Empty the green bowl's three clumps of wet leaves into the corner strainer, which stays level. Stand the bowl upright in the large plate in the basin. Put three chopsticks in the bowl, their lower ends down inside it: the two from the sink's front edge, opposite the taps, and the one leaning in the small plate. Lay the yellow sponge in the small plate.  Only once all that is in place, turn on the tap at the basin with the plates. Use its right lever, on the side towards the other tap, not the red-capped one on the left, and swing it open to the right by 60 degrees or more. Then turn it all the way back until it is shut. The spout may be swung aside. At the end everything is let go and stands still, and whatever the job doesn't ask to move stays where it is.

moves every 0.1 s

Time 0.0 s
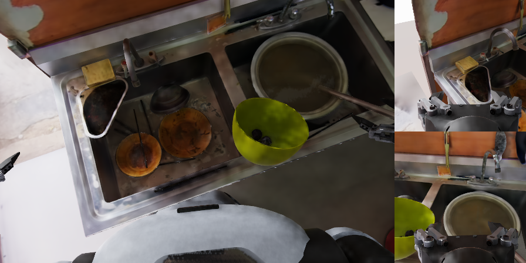C574 R601649312461560570587500549090e616616172 L383647285525558578596496472090e403614145

L507501501501504502500
L513501502502508503500
L525503504503513505500e492482501
L531504505504517508500e489481503
L541507505504522510493
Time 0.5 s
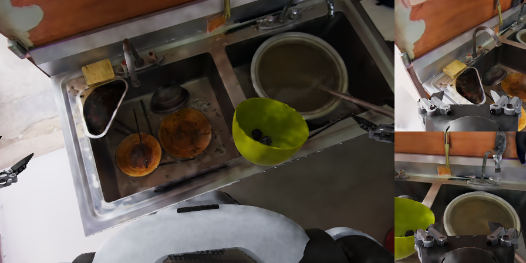C574 R601649312461560570587500549090e616616172 L393648287535556575588508452089e399609147

L547506506505526511493
L550506507505527511491
L550506507506527511495
L551505507506528512493
L550505507506528512495
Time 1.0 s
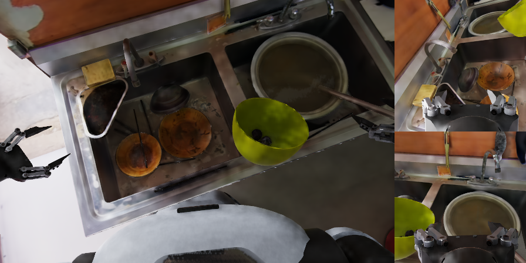C574 R601649312461560570587500549090e616616172 L418651291555559558551531420078e387607157

L551505507507528512494
L550505506506528512500
L551504506506528512494
L550505506507528512495
L550505506506528511493
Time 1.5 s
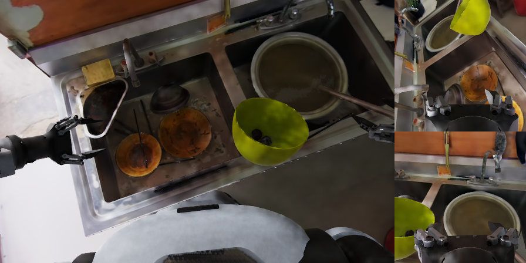C574 R601649312461560570587500549090e616616172 L442654294565568535498547412070e371602181

L551504507506529512495
L551504508506529512494
L551504508505528512500
L549504509505528512494
L550503511505528512495
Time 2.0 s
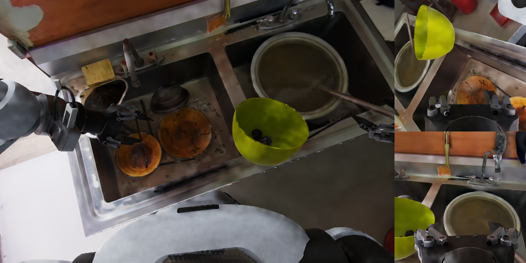C574 R601649312461560570587500549090e616616172 L468656298560580508446548431062e364590225

L550503513505528513494
L550503514504528513500
L551502515504527513494
L552501517504527513500
L553500517503528513494
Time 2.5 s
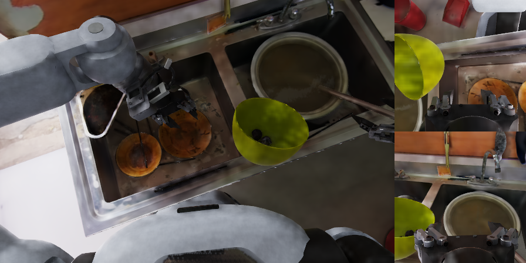C574 R601649312461560570587500549090e616616172 L495658304538592488410533472053e385576272

L553500519503527513500
L551500519503525512495
L549500518503523512500
L541500515502518509500e573484527
L534499513502515507500e560485515
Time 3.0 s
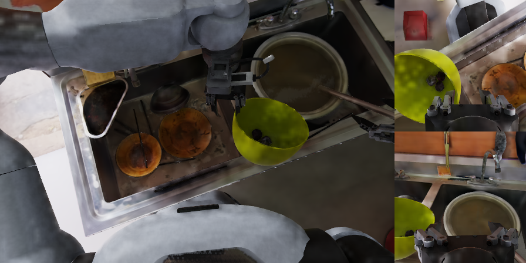C574 R601649312461560570587500549090e616616172 L518659310511597481402514514048e423568296

L518500512502509505500
L513500507501505503500
L504500505
L502500501
hold
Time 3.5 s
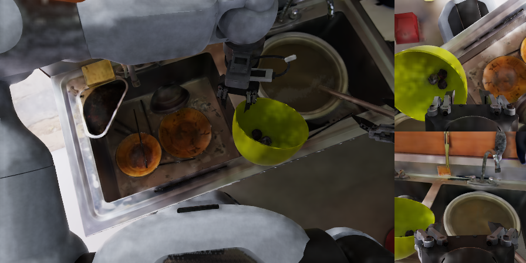C574 R601649312461560570587500549090e616616172 L522659312506598482403510521048e433567299

hold
L500511498
L501522495
L501531491
L502534490
L502535490
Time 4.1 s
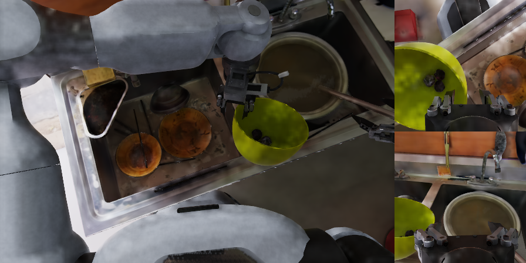C574 R601649312461560570587500549090e616616172 L523671311506598482403510521048e434572300

L502535490
L502526492
L501518493
L501509496500501500460e499515503
L500504497500501500460e498513502
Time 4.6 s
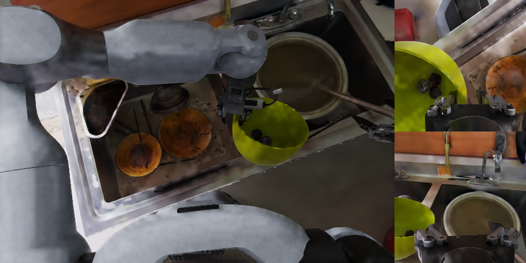C574 R601649312461560570587500549090e616616172 L523681308506598482403510522027e435579302

L502500498499500499464
L501499500500500500484
L500500500500500500494
L500500500500500500495
L500492500500500500495
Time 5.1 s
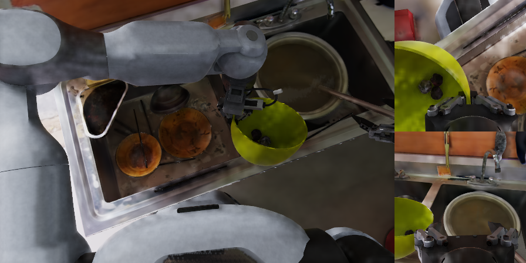C574 R601649312461560570587500549090e616616172 L523681308506598481403510522007e434580302

L500485500
L502478501
L503475500
L503480500
L502486501
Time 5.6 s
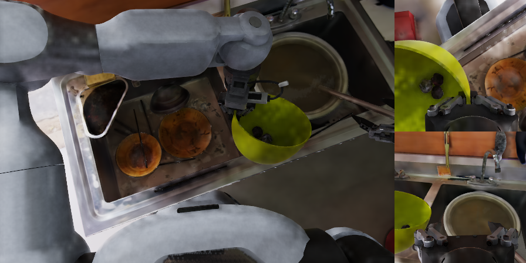C574 R601649312461560570587500549090e616616172 L523673308505598482403509521007e434576301

L502493500
L502496500
L502497500
L502497500
L502497500
L501498500
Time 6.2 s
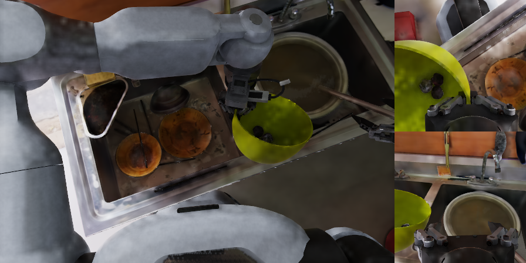C574 R601649312461560570587500549090e616616172 L523671308505598482403509522007e433575301

hold
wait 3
L496498498498496498495
L491497496497493496495
L482496494495488493495
L477495489493484491495
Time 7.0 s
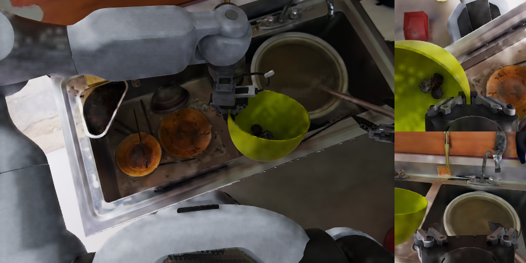C574 R601649312461560570587500549090e616616172 L519669306516596478402518508007e421576297

L469494487491479489495
L466492484490477487495
L463492483490476487495
L463491483490475486495
L461491483489475487495
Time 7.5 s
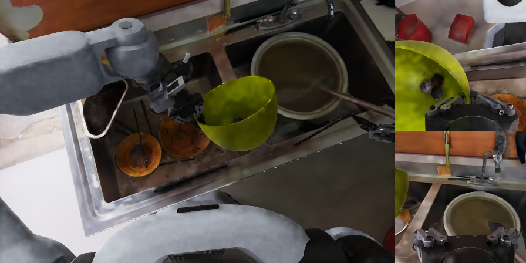C574 R601649312461560570587500549090e616616172 L501664300549584477416538461007e386583275

L460490484488475488495
L460488485488474488495
L458486487488474489495
L456485489488474490495
L456483491487474490495
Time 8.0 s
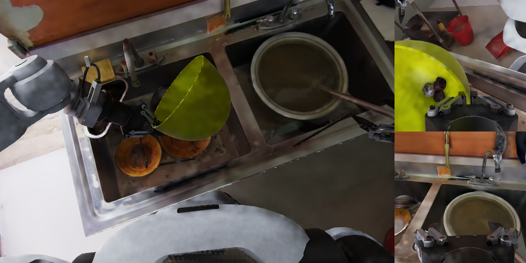C574 R601649312461560570587500549090e616616172 L479656295573567490454539420007e364590236

L453481492487474491495
L452480494487474492495
L453480496487474492495
L453479498486474492495
L456482503486474491495
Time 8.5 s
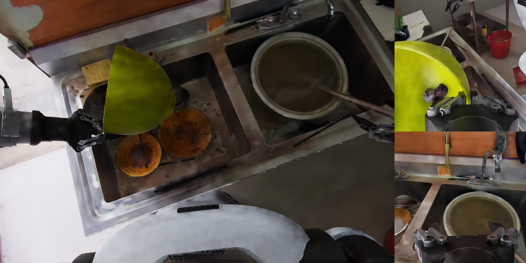C574 R601649312461560570587500549090e616616172 L455645293582555513503519402007e364596198

L459486508487474491495
L464492512486474490495
L468496515486475489495
L473503520486476488495
L476508523486476488495
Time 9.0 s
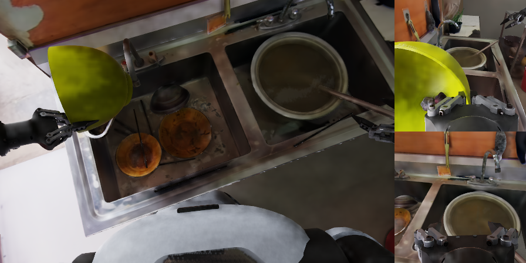C574 R601649312461560570587500549090e616616172 L439642302580545539548490413007e369599183

L482513525486476487495
L485515527486477486495
L488516526487479486495
L490516525488480488495
L496516522493486488495
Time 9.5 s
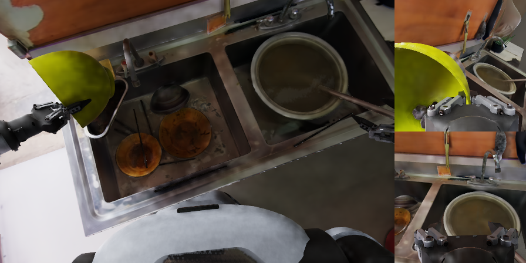C574 R601649312461560570587500549090e616616172 L430648317569538562572459444007e368599183

L502515520498491488495
L504517520503495489495
L505519519507498490495
L506519515508500490495
L505519510508501491495
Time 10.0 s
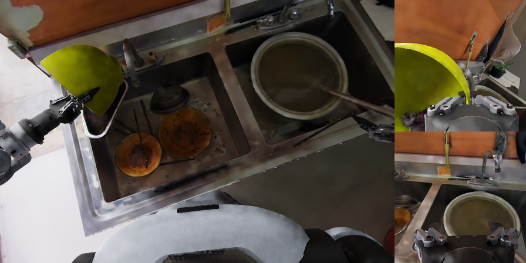C574 R601649312461560570587500549090e616616172 L432654328570516570567451444007e364596197

L500516502508501492495
L496513495508501492495
L492511490507501493495
L491510487507501493495
L491508487508501493495
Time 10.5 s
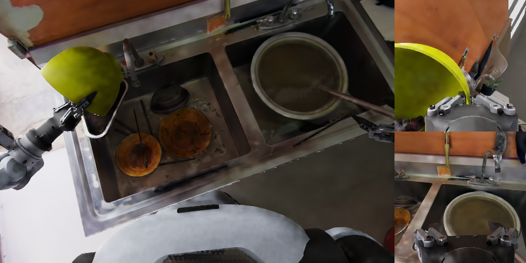C574 R601649312461560570587500549090e616616172 L429656325571494570559452436007e362594212

L492509486507501494495
L494508488505501495495
L496507491504501496495
L499505494
L501505496
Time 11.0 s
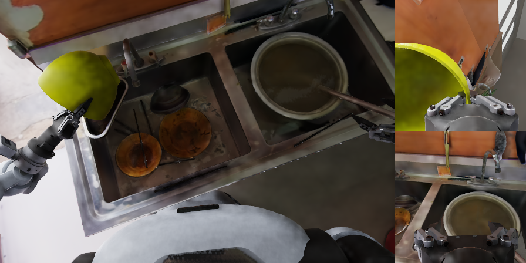C574 R601649312461560570587500549090e616616172 L426658322570483570556452432007e362595221

L502502497
L503500498
L503500498
L503500497
L502500498
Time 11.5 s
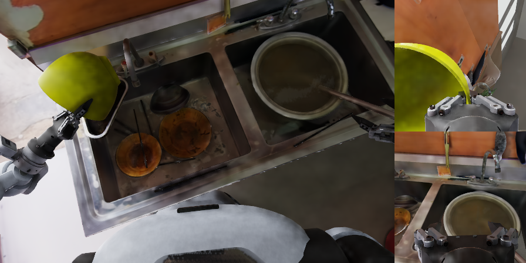C574 R601649312461560570587500549090e616616172 L426659322570483569556453432007e362595220

hold
hold
hold
hold
L503493489499501505495
L506486478498502509495
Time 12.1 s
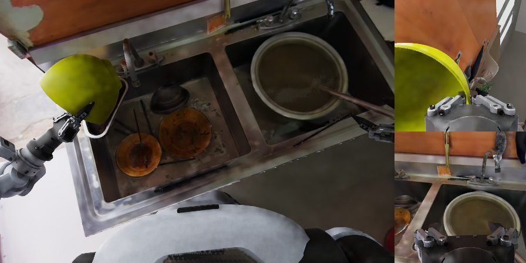C574 R601649312461560570587500549090e616616172 L428659318573489568557454431007e363595212

L508472465499503513495
L513462456499504516495
L517456453499504518495
L522458451498506520495
L536478455493510518495
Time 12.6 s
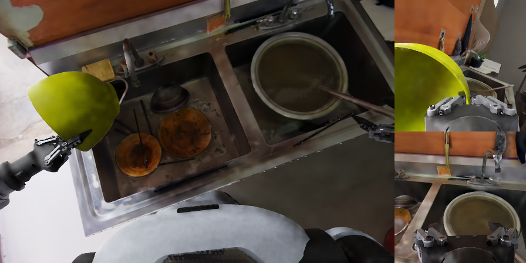C574 R601649312461560570587500549090e616616172 L436646294578519559562468428007e376594169

L547498460488512516495
L553520475485513510495e494502508
L552533489484512506495e475509536
L552541497483511503495
L552543497483510502495
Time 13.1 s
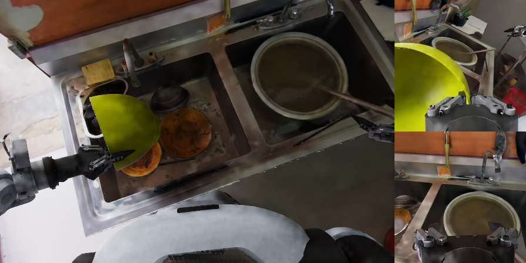C574 R601649312461560570587500549090e616616172 L461660285583544533552456427006e370594182

L551546498484509504495
L549547499484508507495
L548546502486506512495
L549545504489505515495
L546539508494502522495
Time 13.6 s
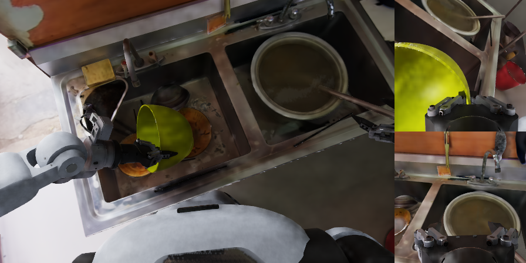C574 R601649312461560570587500549090e616616172 L485684289574566513557450434006e365595231

L542534512498500527495e534493619
L539523515504499530495e554487622
L533518514507499531495
L529516514507498530495e589494599
L529514516507498527495e599495582
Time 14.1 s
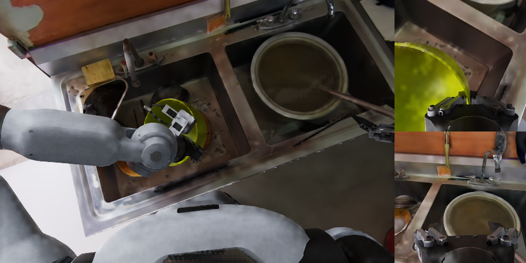C574 R601649312461560570587500549090e616616172 L502696296529594520577490438006e394593284

L520523518506499519495
L512533518504499513495
L500539513501498508495
L498538508500500503495
L495530506
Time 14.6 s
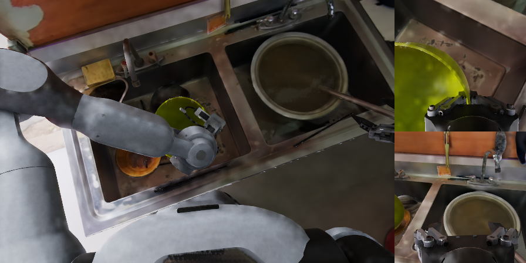C574 R601649312461560570587500549090e616616172 L506712302514596525578504438006e417599298

L495522503
L497516502
L497515502e507502503
L498509502e507499503
L497503503
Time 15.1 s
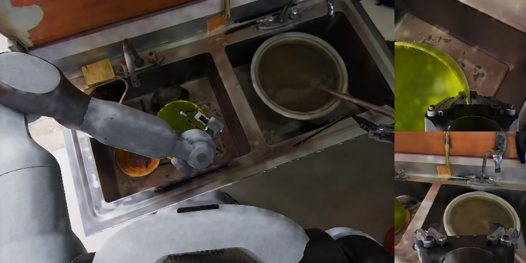C574 R601649312461560570587500549090e616616172 L506718302514596524578504438006e419602299

L496501504
L497501503
L497501502
L497501502
L497501502
L498501501
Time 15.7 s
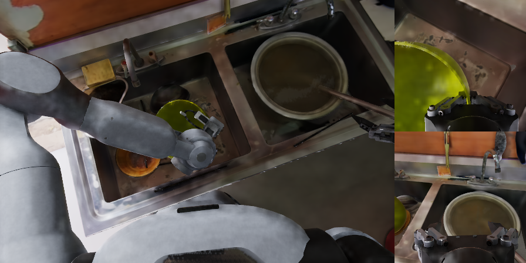C574 R601649312461560570587500549090e616616172 L506718302514596525578505438006e419602299

hold
hold
hold
hold
R499504500500496498500 L500500500500500500531
R497508499499493495500 L500500500500500500531
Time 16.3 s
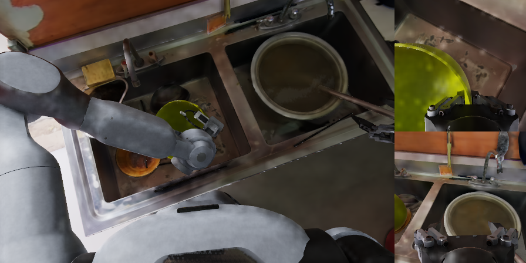C574 R601650312460561568585498552090e618614174 L505718302513596525578505438020e419601299

R496515498497488492491e516470511 L500500499500500500524
R494519498497484489491e520465516 L500500499500500500507
R495526496496479486485 L499488496
R493528496496476484490 L497476493499500501500
R493529497496475483485 L497463487497498501500e493476498
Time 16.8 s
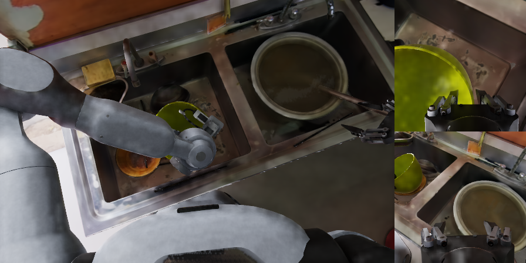C574 R597661310455575549559484579073e627602185 L504712300511597523579506439035e417598298

R492528497496475484490 L497458484496496500500
R492527497496475484485 L499468478494490498500
R493527497495475483490 L499481472491483496500
R492526497495474483485 L486494474492477494500
R492525497495474484489 L472501480494474494500
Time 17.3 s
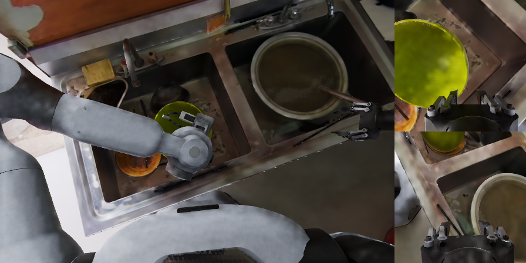C574 R594676308464591522510480597053e636596205 L499702290512598516594494465035e408595294

R492524496494475484485 L454510490497476495496
R492523496494475484489 L444516502501479496500
R491521496495475485486 L438519507503480497500
R491520496495477485490 L439519507504481497500
R492517497495481488489 L441522508507482499500
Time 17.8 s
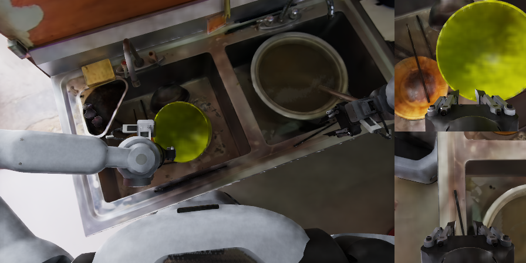C574 R591686307487599503464493593033e640594226 L470710295511596527599488502032e383598274

R493514497496484491493 L442525509509482501500e475500469
R497510497497490494495 L449530508513485504495e494506491
R497506497498494496500 L453532512518488509495
R499503498499497498500 L465530505515491509500
R499502498 L475526501512494508500
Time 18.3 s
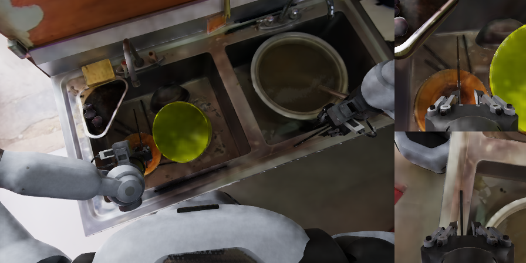C574 R589690306495600498452499587027e640595235 L448722303493584554597494522028e381605270

L484518502508496506500
L490513499504498504500
L495505501502499501500
L498503498
hold
